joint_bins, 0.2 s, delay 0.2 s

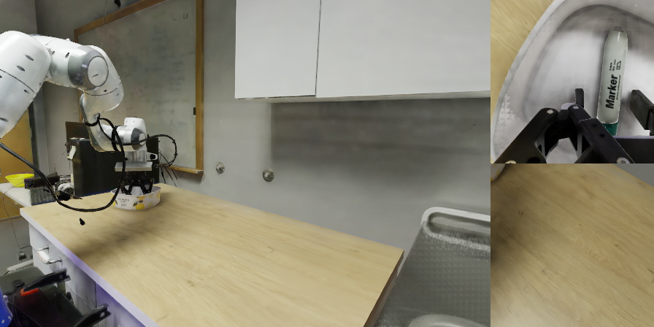R joints 9 32 23 -105 -18 134 -8, 557 328 19, 0 0 -100, -76 66 0, 48. Camera -37 -728 361, 77 62 -15, 63 -78 3

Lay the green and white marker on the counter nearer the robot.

128 127 128 127 128 128 128 14
